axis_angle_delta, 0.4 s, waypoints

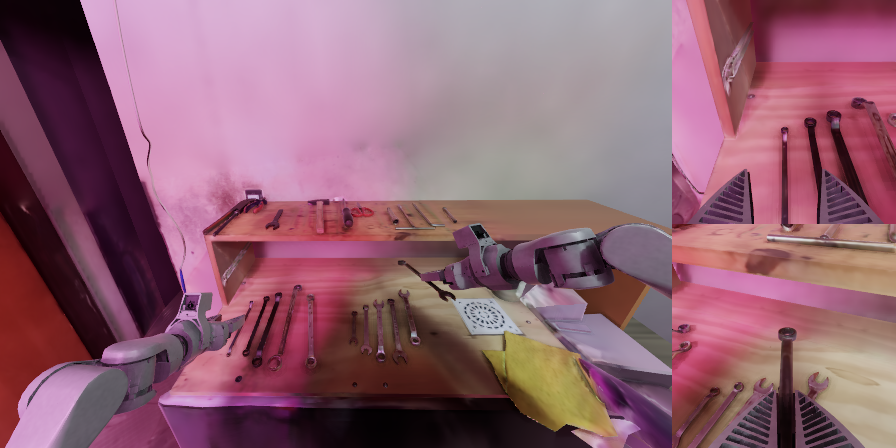R 611 -222 197, 70 34 -62, 40 -92 -6, 12. L 569 328 84, 84 0 -54, -1 -100 0, 59. Base. Camera 48 18 611, 91 1 -41, 1 -100 -1

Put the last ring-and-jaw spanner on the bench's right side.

right position: 1.5 -4.2 -13.0; rotation: -0.12 -0.26 -0.96 18.5; gripper: 0.0
left position: 0.0 0.0 0.0; gripper: 6.0
base: 0.0 0.0 0.0
